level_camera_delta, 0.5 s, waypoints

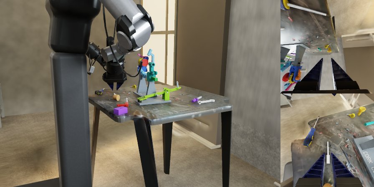R -141 279 1377, -12 71 69, 99 0 17, 21. L -155 217 1588, 67 73 13, -21 2 98, 29. Camera 325, 0 22 98, 100 0 0

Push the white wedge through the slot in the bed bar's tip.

R494533531500500500501 L500500499500500500499
